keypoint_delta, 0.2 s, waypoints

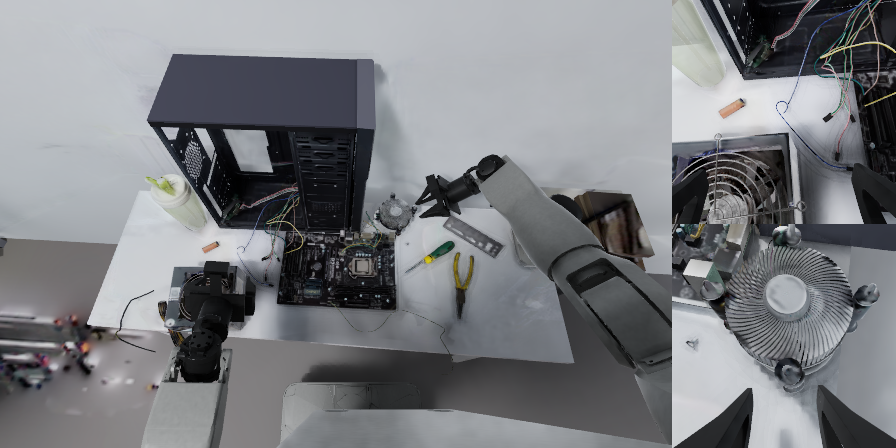R 245 819 458, -69 71 -11, -14 1 99, 40. L -238 709 214, -10 60 79, 99 16 0, 90. Base. Head 0 64. Camera 864, 0 89 45, 100 0 0

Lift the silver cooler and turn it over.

R491508503499498494498499503 L501500500498500500498500499 B499500500 E500498
